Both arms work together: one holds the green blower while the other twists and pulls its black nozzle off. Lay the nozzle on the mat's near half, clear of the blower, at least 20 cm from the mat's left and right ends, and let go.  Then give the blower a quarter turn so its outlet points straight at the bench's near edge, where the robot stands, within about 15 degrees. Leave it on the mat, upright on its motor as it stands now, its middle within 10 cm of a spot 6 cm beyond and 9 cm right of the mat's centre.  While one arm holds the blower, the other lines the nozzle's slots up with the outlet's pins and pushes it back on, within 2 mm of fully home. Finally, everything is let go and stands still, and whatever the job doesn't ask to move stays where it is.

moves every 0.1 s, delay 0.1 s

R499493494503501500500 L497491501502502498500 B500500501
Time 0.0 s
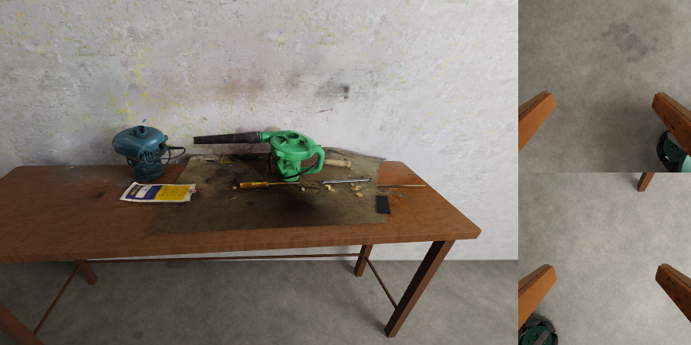C533 R607727299501591541600500497072e612642193 L391733277496592539600503502073e388637176 E500533

R498484491507502499500 L494482501504504496500
R498474484510503500500e510487462 L490470503506507494500
R498466479513503501500e513482453 L489461504508509492500
R502460476515501503500 L489455505509511491500
R502457475515501507500 L490452506509512491500
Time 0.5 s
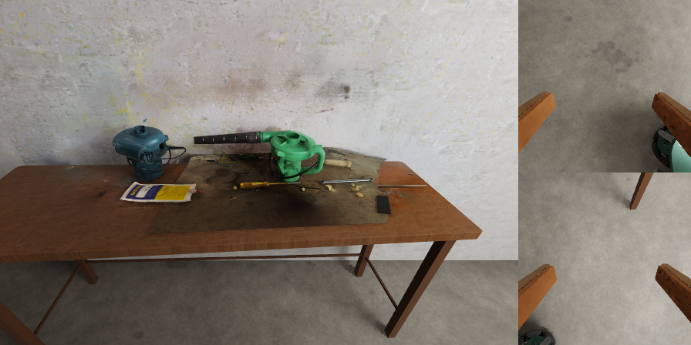C533 R607715292502582557600501494072e615635177 L388718280512586549599492489073e369630173 E500533

R506454478513499509500 L493449508509513492500
R508452481511498511500e536465463 L496449509508514492500
R511451486509496512500 L501449511507515492500
R511451488508495513500 L505449512506516493500
R511450493505494514500 L510450513506517494500
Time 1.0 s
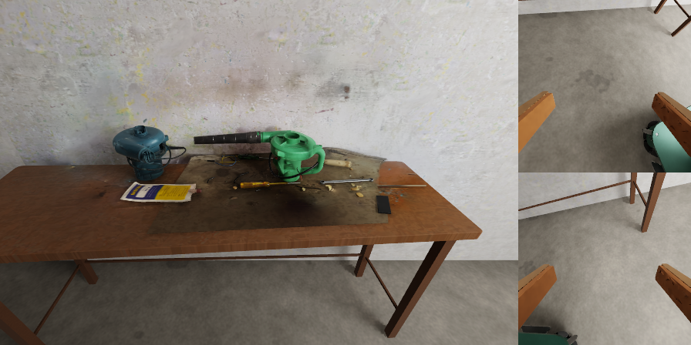C533 R609690282484566573597523500072e630618157 L387690286539573556590481461073e334606180 E500533

R510450496502494515500 L515451514505517495500
R509448500500494514500 L521454516504518497500
R507449501497494514500 L526456517504519498500
R504448504495495513500 L530459518504518499500
R502448506493495512500 L534462518503518501500
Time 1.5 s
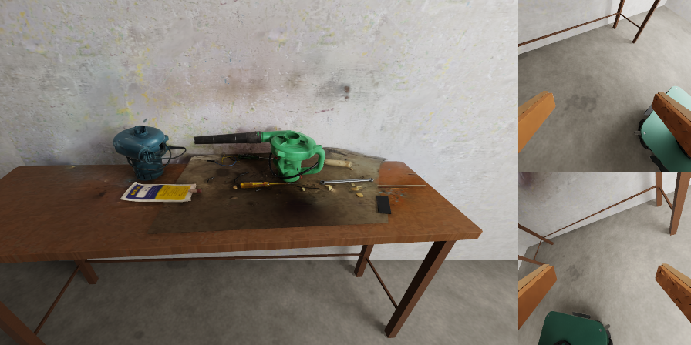C533 R614663281460558571586550507072e664590163 L397664296562563547571481432073e313574213 E500533

R498449509491496511500 L537465519504518503500
R495450510489498509500 L538465520505519503500
R491450512487499507500 L537462526507516506500
R488452512486500506500 L540467522508515508500
R484453513485501504500 L542469519508513508500
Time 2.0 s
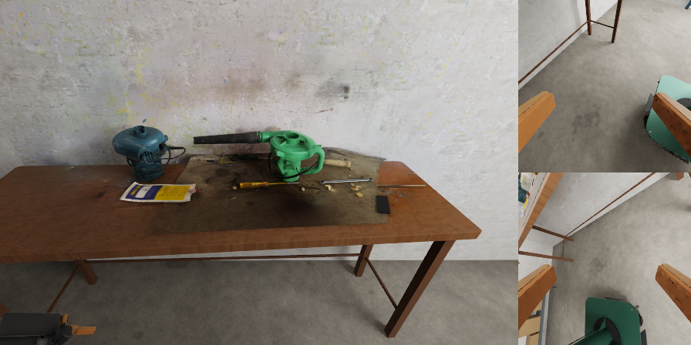C533 R612636287447562558575567496072e685555186 L417644308569564533546496411073e317552246 E500533

R482454513485502503500 L540469520509511510500
R478455513485503502500 L541468520511509511500
R475457514484505501500 L541467520511507511500
R472456516486506499500 L542467519511506511500
R471457516487506498500 L542466520512505512500
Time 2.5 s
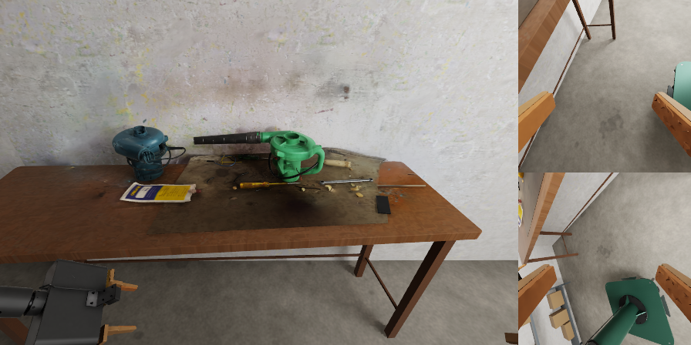C533 R603613294449575542570564469072e686531209 L437627320561571535529521406073e330543264 E500533

R469458516487507496500 L542466520513503513500
R468459517488508495500 L541466520513502513500
R466461517490508494500 L542466519513501513500
R465463516490509493500 L542465520513500513500
R466468514492509493500 L539468517511500512500
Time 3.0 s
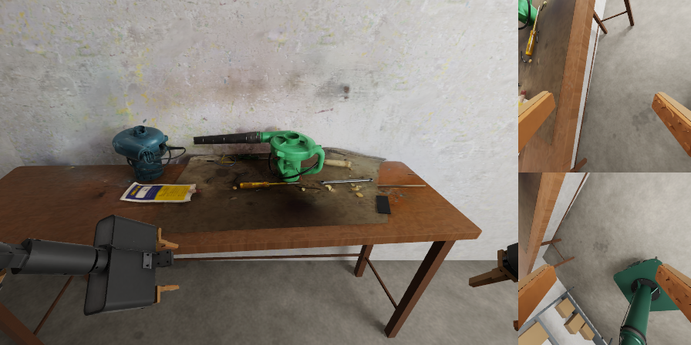C533 R587593303462588529566548443072e675511236 L459609332544574550516549414073e356525282 E500533

R468472513495509493500 L535472515511499511500
R474478510496507494500e460467523 L529477513509499509500
R478482508497506495500 L524482509507499507500
R486487505499504496500 L515487507505499505500
R490492503500502497500 L510492504503499503500
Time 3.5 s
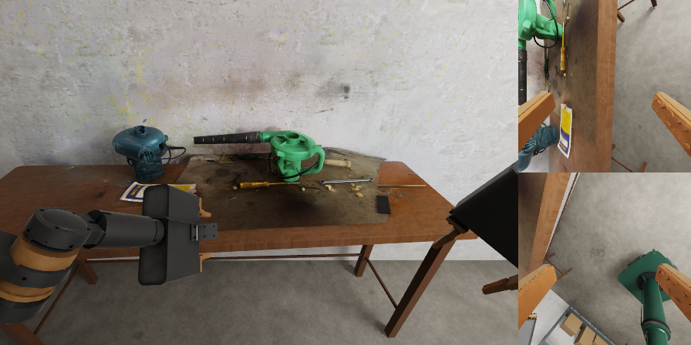C533 R574581309475593526561536429072e656495251 L474597339531571563507564424073e384507285 E500533

R495497500 L505496502
R498499499
hold
hold
R500500498
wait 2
B505500500
B510499500
B515499500
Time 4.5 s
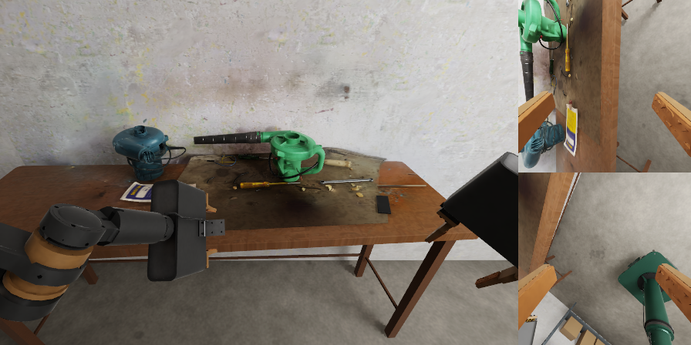C533 R572579310478594526560534428072e652492253 L476595340529570565506566425073e389505285 E500533

B518498500
B519498500
B519497500
B519497500
B519497500
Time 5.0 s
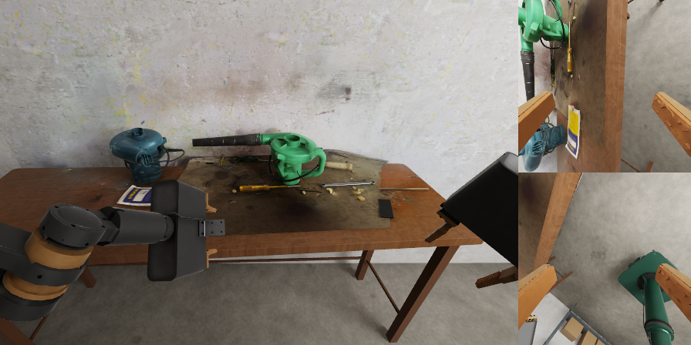C533 R569577313478594526560534428072e649489256 L474592344529570565506566425073e386502288 E500533

B519497500
B519497500
B519497500
B519497500
B519497500
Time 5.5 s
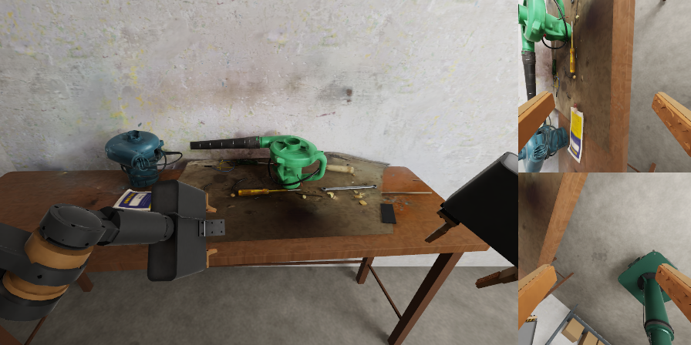C533 R573582311478594526561534429072e654495255 L477597341528570565507566425073e390507284 E500533

B520497500
B520498500
B520498500
B519498500
B519497500
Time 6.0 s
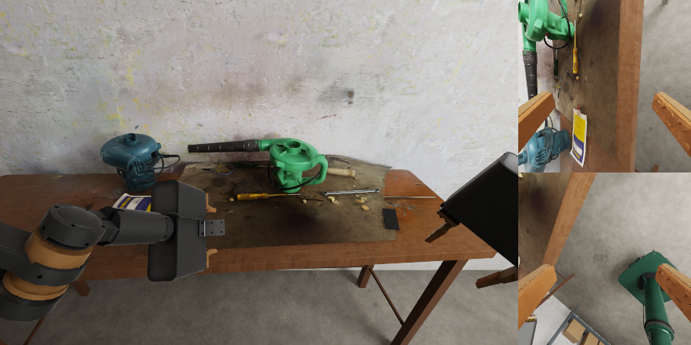C533 R571575316478594526560534428072e651488259 L475591346529570565506566425073e388500290 E500533

B519497500
B519497500
B519497500
B519497500
B519497500
